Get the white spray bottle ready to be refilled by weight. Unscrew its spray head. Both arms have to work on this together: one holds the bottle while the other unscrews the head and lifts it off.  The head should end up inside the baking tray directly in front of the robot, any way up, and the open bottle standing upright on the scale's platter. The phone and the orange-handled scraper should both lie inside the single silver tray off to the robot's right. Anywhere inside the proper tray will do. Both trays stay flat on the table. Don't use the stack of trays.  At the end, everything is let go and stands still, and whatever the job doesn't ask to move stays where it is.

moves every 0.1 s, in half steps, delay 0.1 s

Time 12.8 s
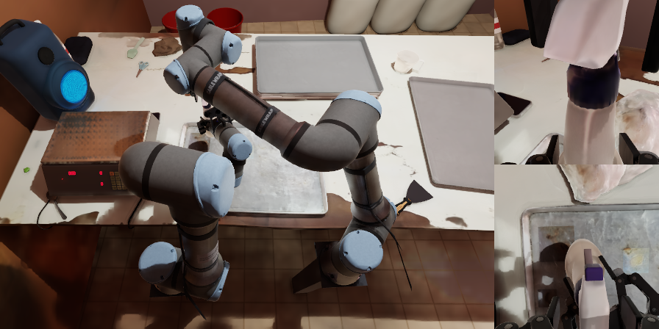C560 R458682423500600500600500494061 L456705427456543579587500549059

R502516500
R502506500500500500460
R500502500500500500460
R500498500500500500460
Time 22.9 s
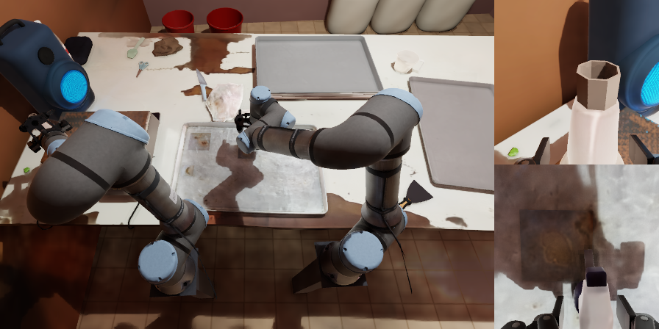C560 R508752423500600500502500600053 L310693399432542560566500575075

R500422500 L553466455500500500513
R500384500 L576452435500500500512
R512368493500500500510 L588450442496498496500
R525364488500498500510 L595452452495494492500
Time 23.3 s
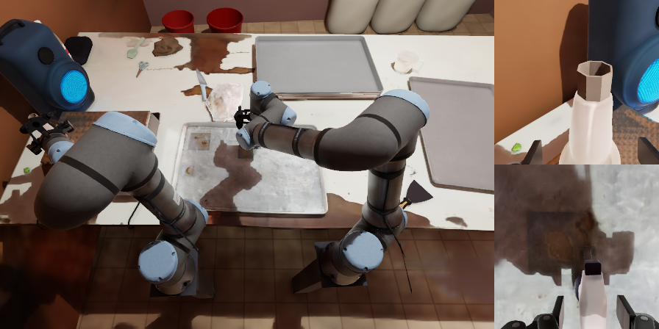C560 R508744423500600500502500600053 L315690395432542560566500575088

R554388471500494500510 L590468498489488479500
R581414459500490500510 L586482540484482469500
R618446440500486500505 L586498596477474454500
R651474422500482500500 L585506640469468446500
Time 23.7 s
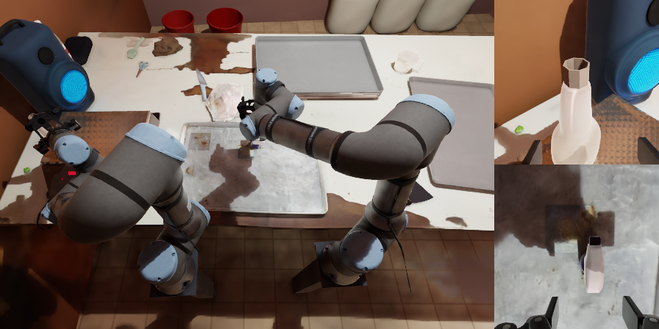C560 R514730420500600500500500600063 L326686393433550555562498578088

R674492409500480500500 L589514670464462438500
R687502402500478500500 L592520688460460433500
R695506398500478500500 L593526698460456431500
R697508397500478500500 L593530700460456429500
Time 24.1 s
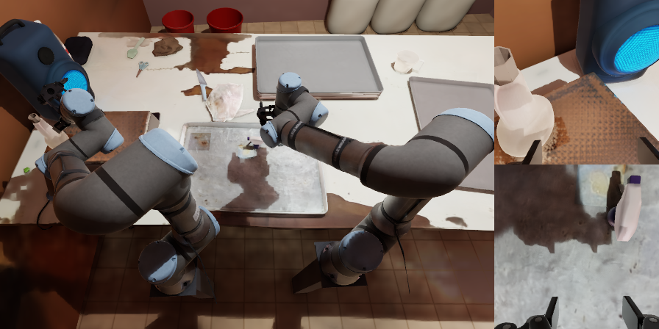C560 R533727410500600500492500600063 L335688412442572538549494587088

R699510397500478500500 L585544702464454430500
R699510397500476500500 L577556701466452430500
R699510397500476500500 L563576699474448432500
R699510395500476500500 L551592696478446434500
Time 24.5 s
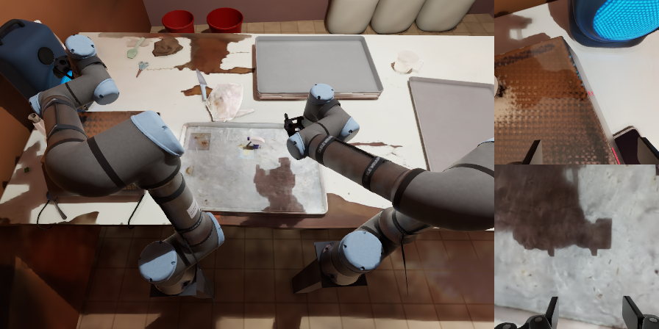C560 R557728398500600500482500598062 L344693437462591516530496595088

R699510395498476500500 L540606687484444439500
R699510393498476500500 L530614680488444443500
R699510393498476500500 L522620652491452451500
R697510393500478500500 L516622627495458460500
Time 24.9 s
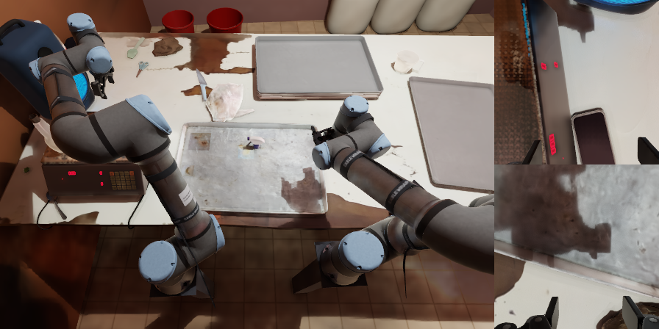C560 R581729386500600500473500596062 L349704460485599503507498600088

R697510393500478500500 L512622587496472472500
R697510393500478500500 L508620557497482482500
R697510393500476500500 L506600532499490490500
R697510393498476500500 L505578516498494496500
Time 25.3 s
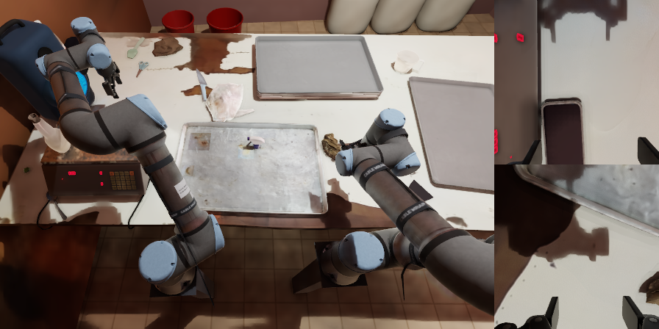C560 R605730374500600500464500593062 L351719471498600500493500600088

R697510393498476500500 L503550510
R697510391498476500500 L504532504
R691510396500478500500 L504518502
R685508402500478500500 L502510502
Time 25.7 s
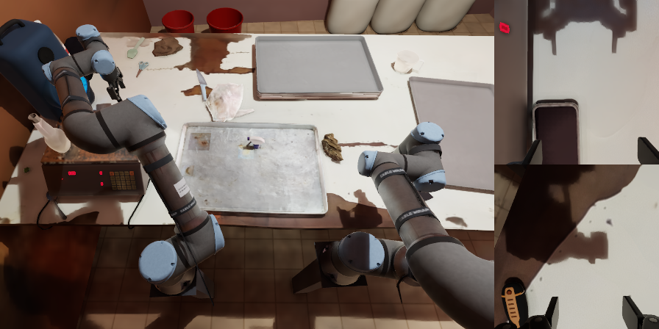C560 R629731361500600500455500589062 L351726473500600500491500600088

R660506416500482500500 L502506502
R637506427500484500500 L502504502
R600504446500488500500
R571504462500492500500
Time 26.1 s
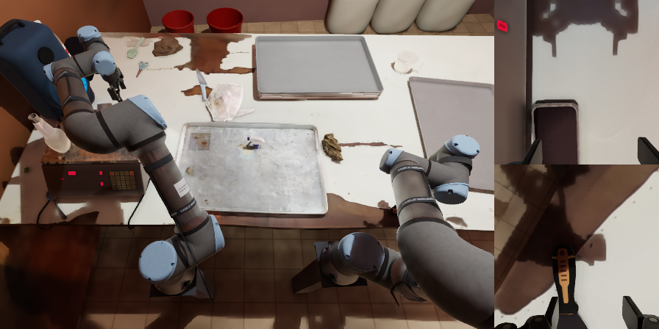C560 R649731351500600500448500585062 L351727473500600499491501600088

R542502477
R525502488
R512502493
R506502496
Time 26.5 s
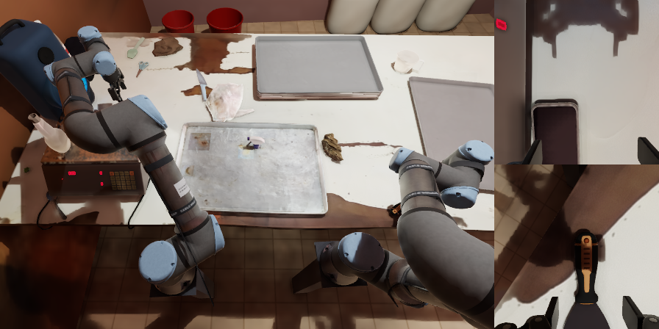C560 R655732347500600500446500584062 L351727473500600499491501600088

hold
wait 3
R498514500 L494516498
R494528500 L488532497
R490562499500502500500 L472576496
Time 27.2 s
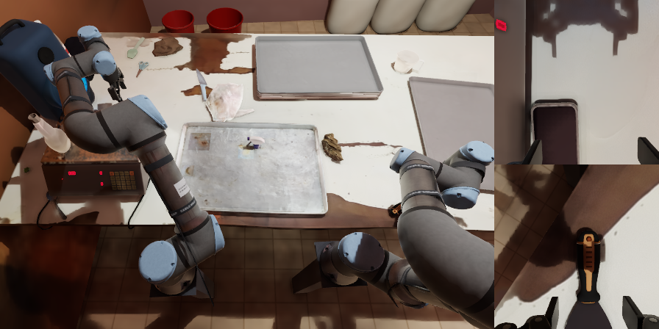C560 R656732347500600500445500584062 L351727473499600499491501600088

R486590497 L458616493
R488606497 L456636493
R490612497 L462644494
R494600498 L472634494
